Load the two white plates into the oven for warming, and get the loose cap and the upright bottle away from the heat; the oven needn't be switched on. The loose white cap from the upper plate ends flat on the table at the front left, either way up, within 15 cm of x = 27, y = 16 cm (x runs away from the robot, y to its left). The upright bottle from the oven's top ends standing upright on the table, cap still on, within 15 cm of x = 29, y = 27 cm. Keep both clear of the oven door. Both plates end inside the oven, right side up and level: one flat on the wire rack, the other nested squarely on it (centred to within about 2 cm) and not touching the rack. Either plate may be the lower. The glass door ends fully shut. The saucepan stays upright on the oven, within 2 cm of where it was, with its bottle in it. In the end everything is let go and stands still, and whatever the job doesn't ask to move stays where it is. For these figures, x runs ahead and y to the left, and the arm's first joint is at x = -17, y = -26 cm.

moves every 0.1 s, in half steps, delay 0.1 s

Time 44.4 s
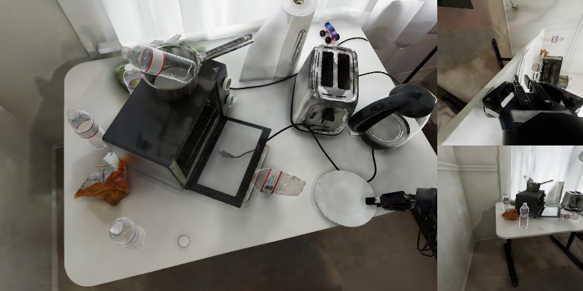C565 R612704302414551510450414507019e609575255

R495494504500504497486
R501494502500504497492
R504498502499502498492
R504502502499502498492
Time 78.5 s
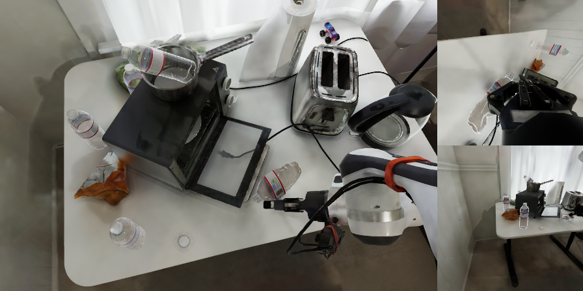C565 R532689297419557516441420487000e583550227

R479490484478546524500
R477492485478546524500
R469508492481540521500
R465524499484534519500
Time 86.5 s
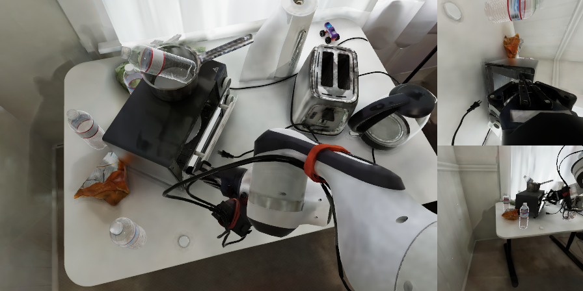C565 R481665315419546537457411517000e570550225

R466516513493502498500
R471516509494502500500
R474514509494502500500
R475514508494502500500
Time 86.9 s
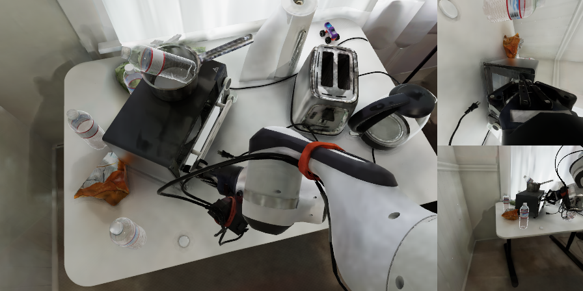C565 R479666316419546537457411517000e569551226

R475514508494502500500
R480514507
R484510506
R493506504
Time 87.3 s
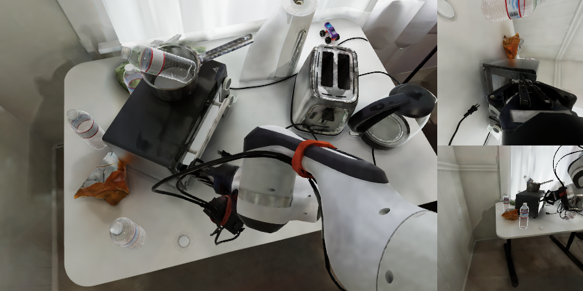C565 R477667317420547536457412519000e568552228

hold
hold
R504496499
R504496499
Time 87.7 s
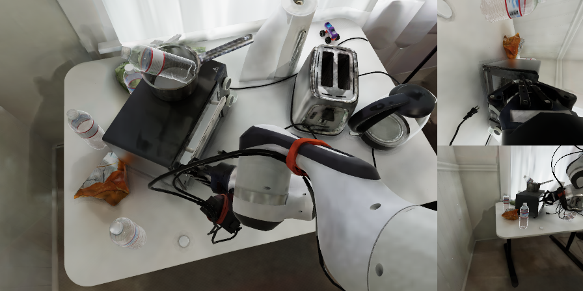C565 R476668317420547536457412520000e567553229

R504496499
R504496499
R504496499
R504496499
R504496499
R504496499
R504496499
R503498497
R503498497
R503500497
R505502496
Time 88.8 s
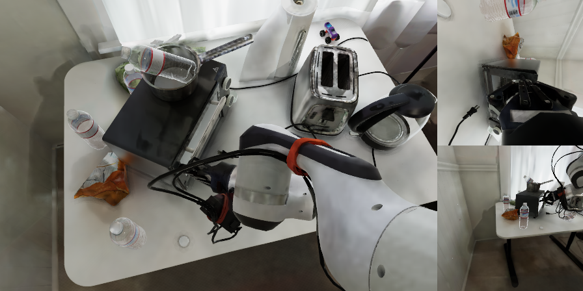C565 R476667317420547536457412519000e568553229

R505502496
R503502497
hold
hold
hold
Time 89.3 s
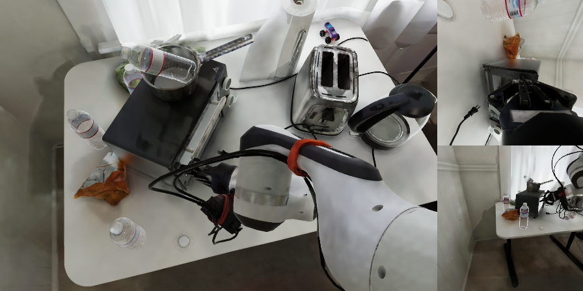C565 R476667317420547537457412520000e568552229

R496498501
R493498504
R490498503
R487500506
R482500507
R481500508
R477500509
R474502509
R472504511
R471506512
R472506511
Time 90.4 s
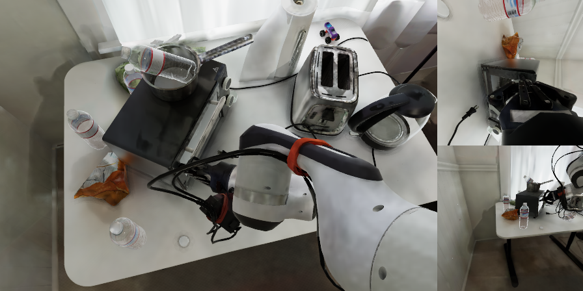C565 R476666317420547537457412519000e568552229

R475508511
R477510509
R477510509
R478512508
R478512508
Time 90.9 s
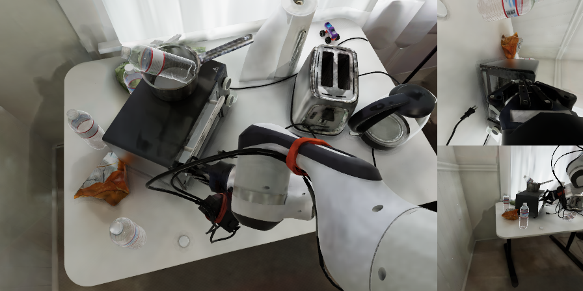C565 R475666318420547537457412519000e567553229

R481512508
R500500500
R500500500
hold
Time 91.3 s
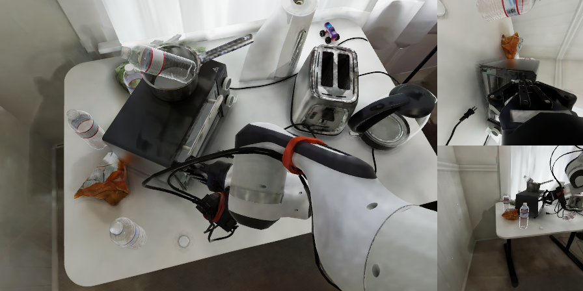C565 R474667318420547537457412519000e567553229

hold
R521490490
R541480481
R566470470503496497500
R588464462505490496500
R594468462512476492540
R590476463515464490540
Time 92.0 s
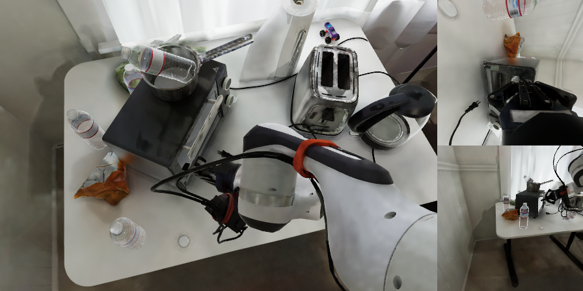C565 R481665317421549536454413518001e570551226

R576488469519456489540
R566500473518452487540
R556508476518452487540
R552512477520450486540
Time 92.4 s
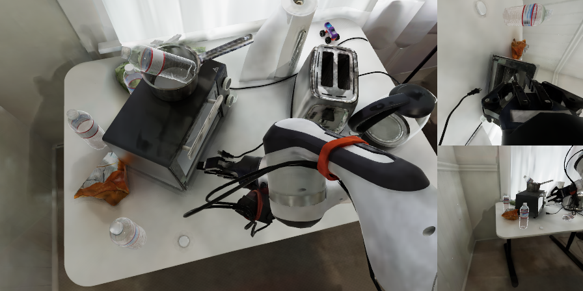C565 R491663316419553525445416499034e574548222

R548514480520450486540
R548514483521448485540
R546514490521446485532
R546516492521446485524
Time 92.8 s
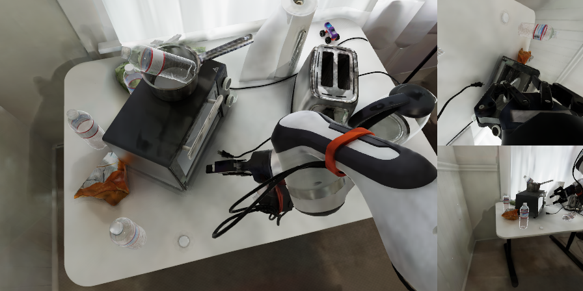C565 R499665315420559512440423478069e576549223

R544520494521446485514
R544524494521446485506
R546524492521444485500
R547524494521444485500
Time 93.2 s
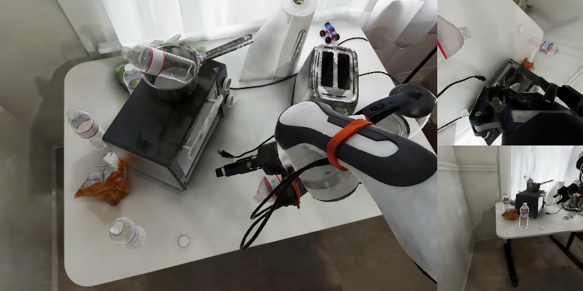C565 R505667315425567501440433456089e577549225

R550524494520444486500
R550524494520444486500
R552524493518444484500
R552524493518444484500
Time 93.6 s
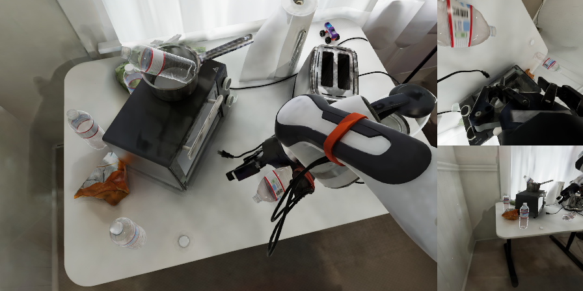C565 R512670316433574492448446434089e578550228

R552524493517444483500
R553524492517444483500
R555524490517444483500
R556524489517444483500
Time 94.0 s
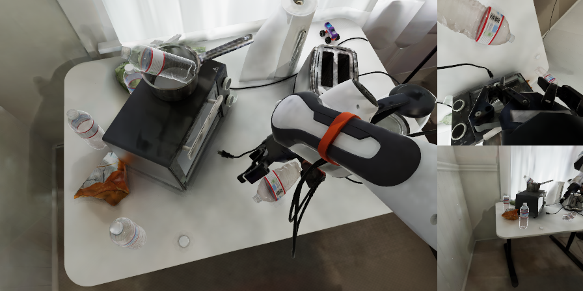C565 R518672317444582486461459418089e577551230

R556524489514444483500
R556524489514444483500
R558524490514444483500
R559524489516444481500
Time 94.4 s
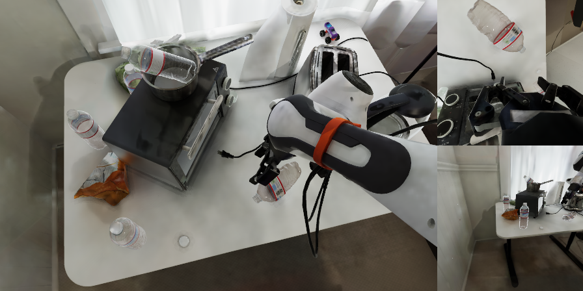C565 R525675318457589483479472406089e577552231

R559524489516444481500
R558524490517446480500
R557524493519446479500
R559526495519446479500
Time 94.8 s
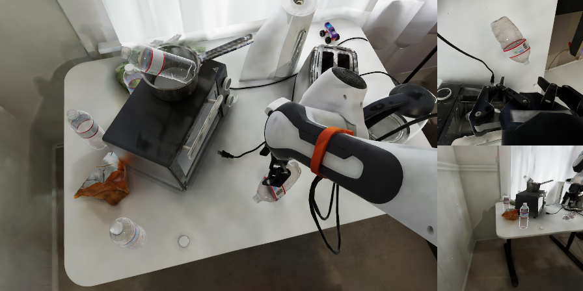C565 R531677318470594483500482402089e577552231

R562526492519446479500
R563528488519446479500
R565528487519448479500
R560524484517452480500
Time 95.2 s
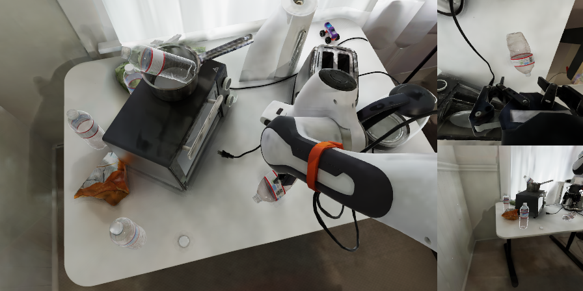C565 R538680320483598488523492403089e577552231

R551518480513460484500
R547512478510466487500
R544508478508470488500
R544506478508472488500
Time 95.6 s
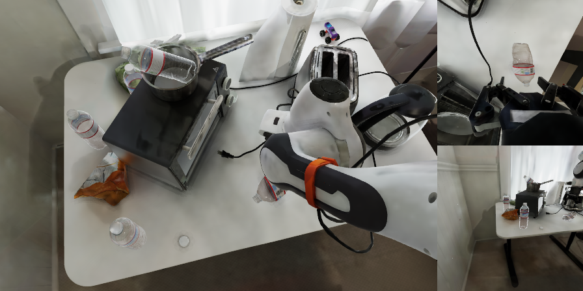C565 R542683321492599494539498408089e577552230

R544508478508472488500
R537506476505478490500
R536506475504478492500
R537506476505478490500
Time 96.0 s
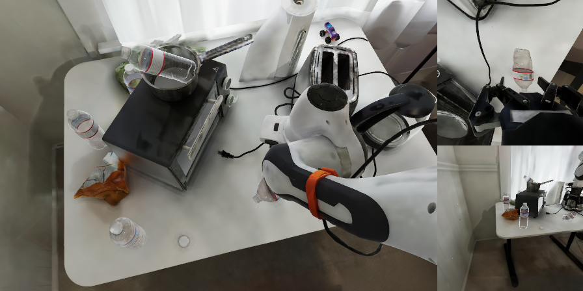C565 R545684322497600498548500412089e577551229

R533506477504482492500
R530504477500486494500
R526502475499490496500
R525502476497492497500
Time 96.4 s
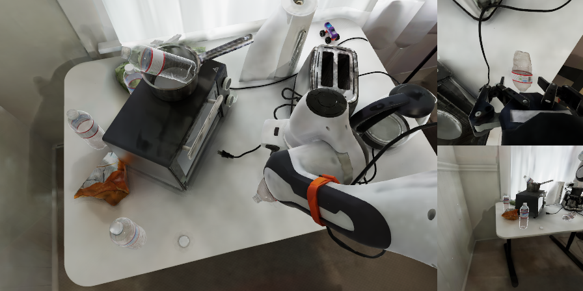C565 R546684322499600501552501415089e577551229

R525502476497492497500
R525502476497492497500
R520502480497494497500
R514500486
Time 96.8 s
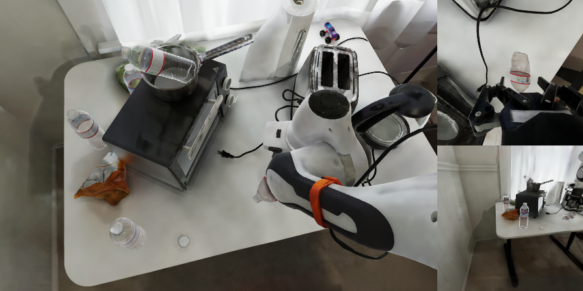C565 R548684320499600500554500416088e577550228

R505498490
R502498496
hold
hold
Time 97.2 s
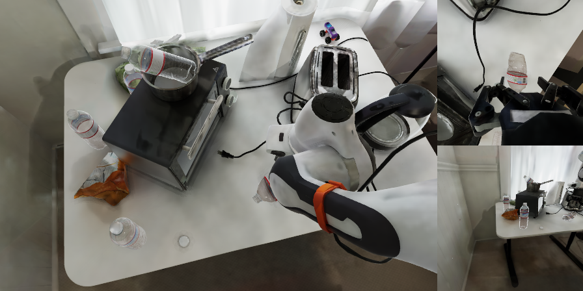C565 R549684318500600500556500417088e578550227

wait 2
R509520508
R519538516
R525562521
R526578525
R518570524
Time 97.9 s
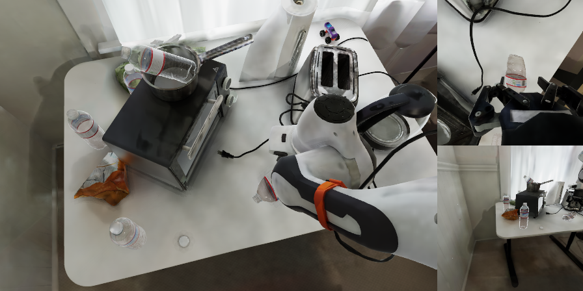C565 R552687319501600499556499417088e578551229

R510568521
R501560520
R498552520
R497546518
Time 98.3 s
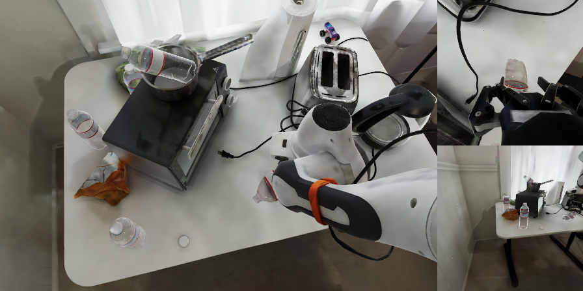C565 R554696319501600499556498417088e576554234

R497542518
R496536520
R496532520
R496530520
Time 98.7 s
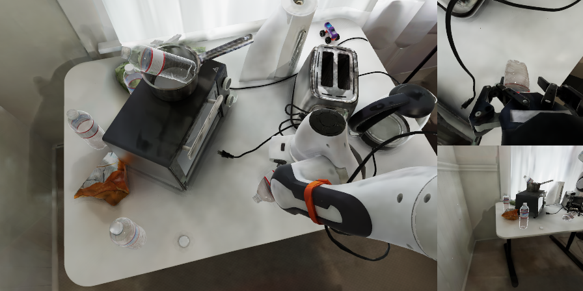C565 R554701319501600499556498417088e575555237

R496530520
R496532520
R496528520
R497524518
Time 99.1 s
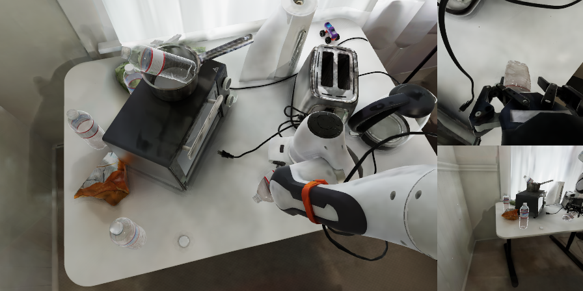C565 R554703319501600499556498417088e575557239

R497518518
R497514518
R494512518
R494512518503502503460
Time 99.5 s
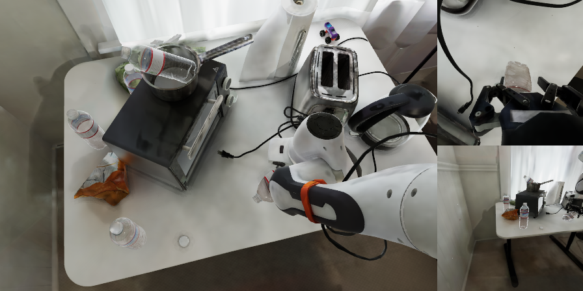C565 R555704320501600499556498417088e575557240

R495512515503502503460
R494510508500502503460
R493506504500500503460
R493502501500500503460
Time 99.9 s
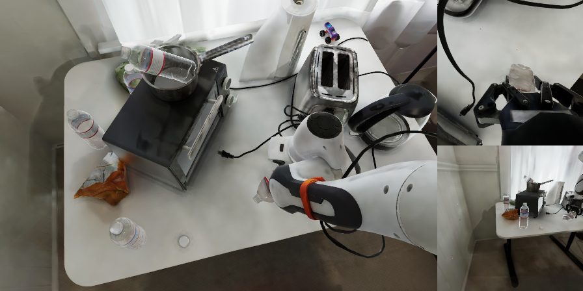C565 R555706322501600500556500417063e575558241

R496500498500500500460
R499500496500500500460
R500500497500500500460
hold
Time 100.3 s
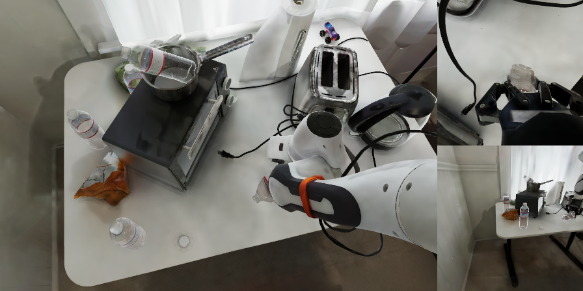C565 R554706322500600500556500417059e575559242

hold
hold
hold
hold
hold
R499500496
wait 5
R500500494500506500490
R502498493500512500490
R504498489499526498490
R505496485499538498490
R506496482499548498490
R509496479499552498490
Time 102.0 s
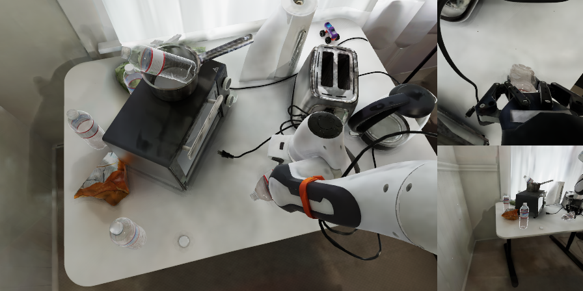C565 R554706322499600500546500411059e575558241

R507496478499554498490
R509496477500554497490
R507496478500554497490
R506496476500554497490
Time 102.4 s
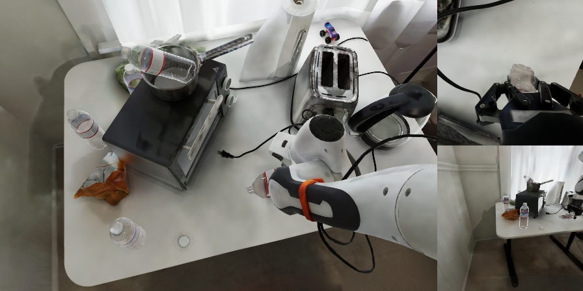C565 R554706320499600500523500403059e574558240

R505496475499556498490
R503496476499556498490
R503498476499554498490
R502498477499552498490
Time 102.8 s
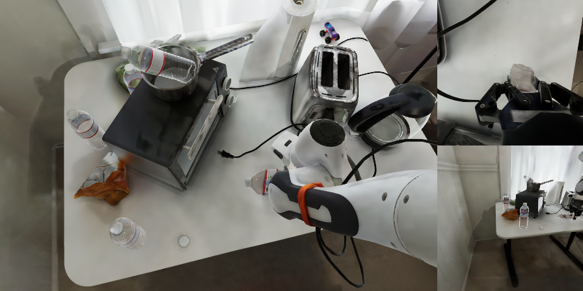C565 R554706317499600500497500400059e573557238

R502498480500544497490
R501498483500536497490
R501498486499524498490
R504498489499516498490
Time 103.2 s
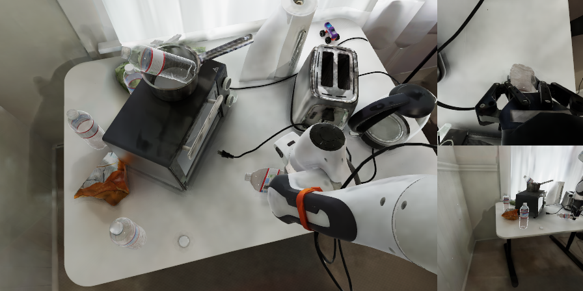C565 R553706315499600500478500402059e572556237

R505498490499510498490
R505498493497508497490
R505498493497506497490
R505498493497506497490
